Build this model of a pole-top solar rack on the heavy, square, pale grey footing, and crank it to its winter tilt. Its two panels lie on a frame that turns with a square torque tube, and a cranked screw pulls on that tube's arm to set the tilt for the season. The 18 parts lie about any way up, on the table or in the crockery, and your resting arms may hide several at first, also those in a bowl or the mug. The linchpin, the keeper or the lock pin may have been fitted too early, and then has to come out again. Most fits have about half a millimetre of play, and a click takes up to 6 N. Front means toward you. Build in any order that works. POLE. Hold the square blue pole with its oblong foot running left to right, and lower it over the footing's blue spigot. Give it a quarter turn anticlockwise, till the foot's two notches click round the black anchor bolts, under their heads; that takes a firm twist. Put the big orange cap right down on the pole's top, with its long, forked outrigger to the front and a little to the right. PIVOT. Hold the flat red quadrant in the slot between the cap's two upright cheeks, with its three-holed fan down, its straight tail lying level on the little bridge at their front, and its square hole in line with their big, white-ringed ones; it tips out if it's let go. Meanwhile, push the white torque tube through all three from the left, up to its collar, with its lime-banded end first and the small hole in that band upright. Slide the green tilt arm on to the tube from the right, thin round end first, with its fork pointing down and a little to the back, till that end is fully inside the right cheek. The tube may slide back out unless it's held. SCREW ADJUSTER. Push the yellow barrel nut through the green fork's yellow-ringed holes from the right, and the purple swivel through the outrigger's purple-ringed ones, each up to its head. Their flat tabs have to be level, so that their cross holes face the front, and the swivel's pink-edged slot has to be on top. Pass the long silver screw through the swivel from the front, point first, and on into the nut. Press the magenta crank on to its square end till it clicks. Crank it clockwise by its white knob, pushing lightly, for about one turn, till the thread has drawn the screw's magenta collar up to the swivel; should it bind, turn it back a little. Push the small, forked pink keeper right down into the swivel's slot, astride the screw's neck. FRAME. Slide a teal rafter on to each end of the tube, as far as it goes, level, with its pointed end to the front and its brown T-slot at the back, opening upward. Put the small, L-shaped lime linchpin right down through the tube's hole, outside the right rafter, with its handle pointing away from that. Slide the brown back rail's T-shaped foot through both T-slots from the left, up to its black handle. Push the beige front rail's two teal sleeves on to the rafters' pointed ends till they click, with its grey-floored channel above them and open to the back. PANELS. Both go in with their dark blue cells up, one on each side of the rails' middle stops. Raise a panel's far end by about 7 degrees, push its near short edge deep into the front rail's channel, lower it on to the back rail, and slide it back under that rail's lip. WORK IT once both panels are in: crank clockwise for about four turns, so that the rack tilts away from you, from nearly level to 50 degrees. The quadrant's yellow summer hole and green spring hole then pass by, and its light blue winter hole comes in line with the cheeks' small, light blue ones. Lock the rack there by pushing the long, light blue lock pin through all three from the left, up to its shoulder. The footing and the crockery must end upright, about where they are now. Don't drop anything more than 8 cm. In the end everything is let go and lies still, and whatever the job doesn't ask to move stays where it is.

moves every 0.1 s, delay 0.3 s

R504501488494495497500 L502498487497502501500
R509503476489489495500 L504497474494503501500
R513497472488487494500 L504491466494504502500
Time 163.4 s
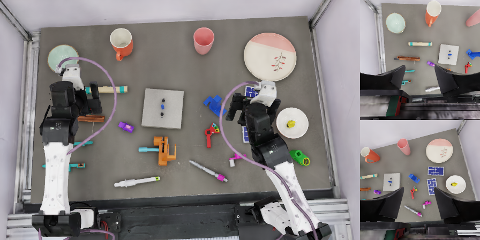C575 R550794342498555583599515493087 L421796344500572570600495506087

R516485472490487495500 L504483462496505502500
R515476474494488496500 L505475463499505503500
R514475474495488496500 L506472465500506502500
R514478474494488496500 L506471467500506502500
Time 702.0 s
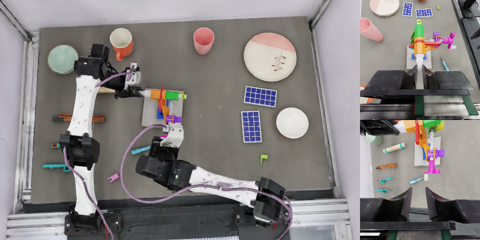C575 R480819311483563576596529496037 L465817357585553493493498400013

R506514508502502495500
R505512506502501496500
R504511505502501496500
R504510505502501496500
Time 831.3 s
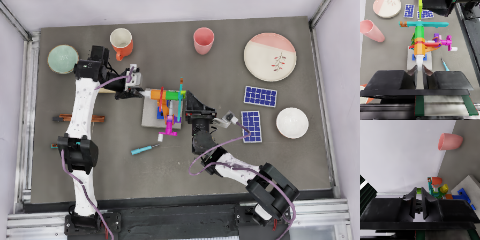C575 R505805356501500600501600500012 L466816356586552496495500400013

R508518500497501497490
R508515500497501497490
R508514500498501497490
R508514500498501497490
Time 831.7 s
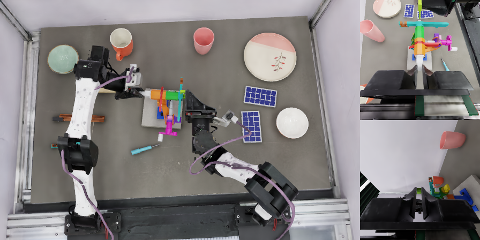C575 R505805356499499600500600501012 L466816356586552496495500400013

R509514500498501497490
R508512500498501498490
R504508500
R501503500
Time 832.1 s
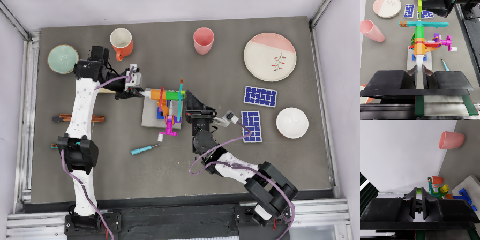C575 R506806356500500600501600500012 L466816356586552496495500400013

hold
hold
hold
hold
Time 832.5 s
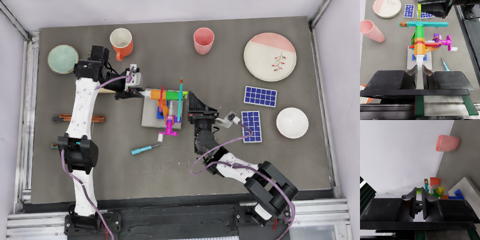C575 R507808356500501600502600499012 L466816356586552496495500400013

R500501500
R500502500
R500504500
R500506500
R500507500
R500507500
R500506500
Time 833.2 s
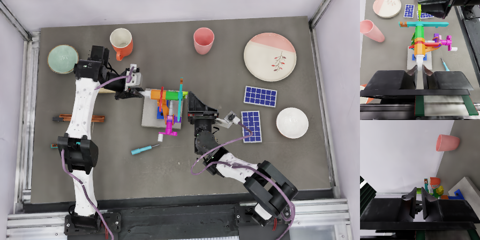C575 R507809356500501600502600499012 L466816356586552496495500400013

R500508500
R499508500
R499507500
R499507500
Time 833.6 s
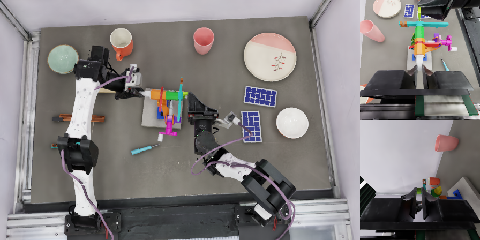C575 R507810356500500600501600500012 L466816356586552496495500400013

R499507500
R499507500
R499507500
R499507500
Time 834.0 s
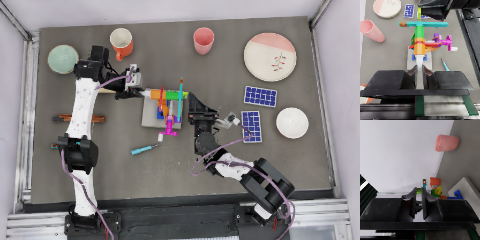C575 R508810356501499600500600501012 L466816357586552496495500400013

R499507500
R499506500
R499506500
R499506500
R499506500
R499506500
R499505499
R499505499
R499505500
R500505500
R500505500
R499503500
R500489499503500503490
R500489500503500502490
R500489500502500502490
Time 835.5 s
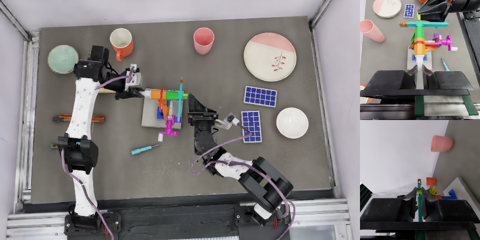C575 R508815356501503600504600497012 L466816357586552496495500400013

R501492500502500502490
R500496500502500502490
R500496500502500502490
R500496500502500502490
R500495500502500502490
R500495500502500502490
R500496500502500502490
R500496500502500502490
R500496500
R500496500
R500496500
R500496500
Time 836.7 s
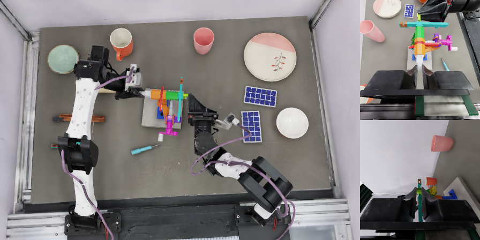C575 R508815356501502600503600498012 L466816357586552496495500400013

R500496500
R500496500
R500497500
R500497500
R500498500
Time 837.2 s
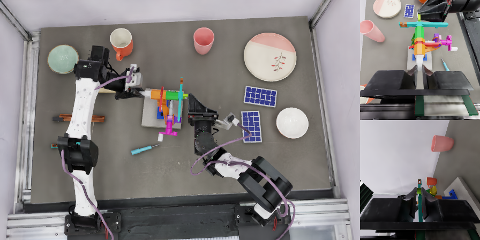C575 R508814356501502600503600498012 L466816357586552496495500400013

hold
hold
hold
R500500500
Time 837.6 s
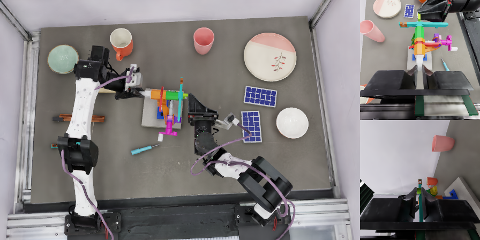C575 R508814356501501600502600499012 L466816357586552496495500400013

R500502500501500501490
R500504500
R500508501
R500509501
R500508500
R499508500
R499508500498500498490
R499508500498500498490
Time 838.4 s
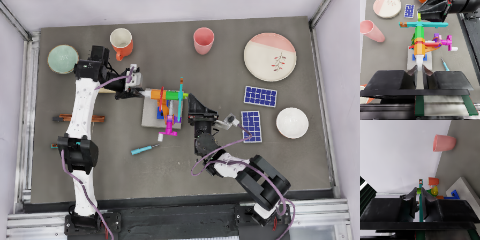C575 R508814356501499600500600501012 L466816357586552496495500400013

R499508500498500498490
R499508500498500498490
R500508501498500498490
R500507501497500497490
R500507500498500497490
R499506500498500498490
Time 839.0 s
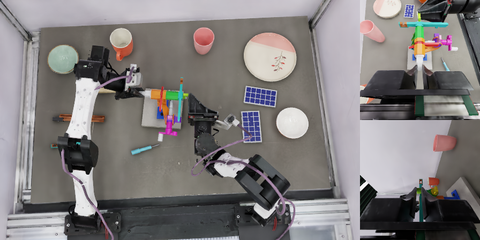C575 R508814356501499600500600501012 L466816357586552496495500400013

R499504500
R500504500
R500504500
R500503500
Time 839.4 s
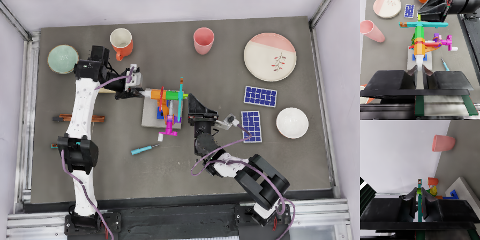C575 R508815356501500600500600500012 L466816357586552496495500400013

R500503501
R500503501
R500503501
R500503500
R500503500
R500503500
R500501500
R500500500500500500490
R500500500500500500514
R501500501
R500499500
R500495500501500501490
R500494499502500501488
R501494500501500501491
R501498500
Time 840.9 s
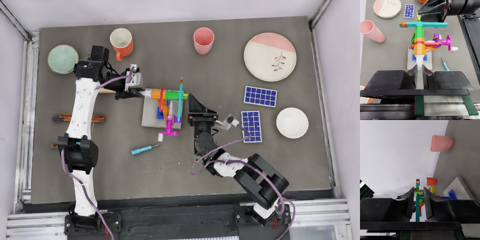C575 R508816356501501600501600499023 L466816357586552496495500400013

hold
hold
hold
R500499500500500500518
R500499500500500500518
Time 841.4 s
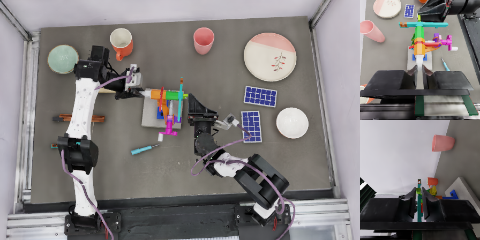C575 R508815356501500600500600500015 L466816357586552496495500400013

R500497500501500501513
R500491500503500503500
R500491500503500503500
R500491500503500503500
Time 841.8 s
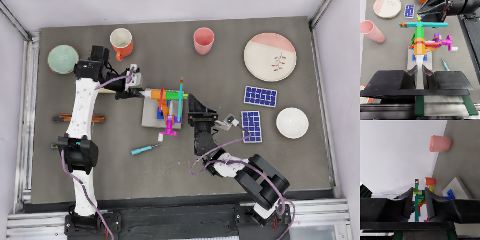C575 R508817356501503600503600497032 L466816357586552496495500400013

R500491500503500503500
R500492500503500503500
R500492500503500503500
R500493500503500503500
R500495500
R500498500
hold
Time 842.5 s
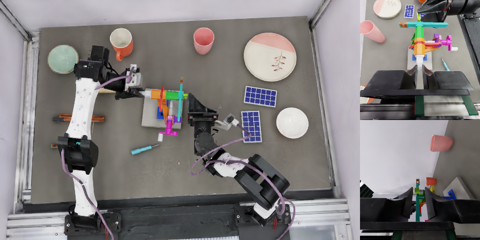C575 R507816356501501600502600499033 L466816357586551496495500400013

R500502500
R500503500
R500504500
R500504500
